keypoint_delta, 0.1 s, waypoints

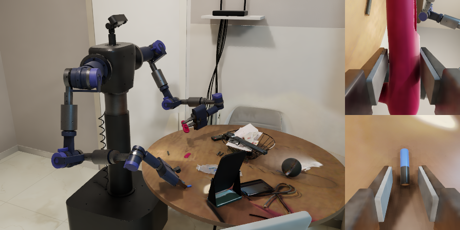R 53 866 1364, 68 71 20, 29 -1 -96, 26. L 78 756 1881, -79 20 -58, -12 -98 -18, 29. Camera 887, 0 34 94, 100 0 0

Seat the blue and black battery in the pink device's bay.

R499500499503500497500500506 L502502503503521503494465493
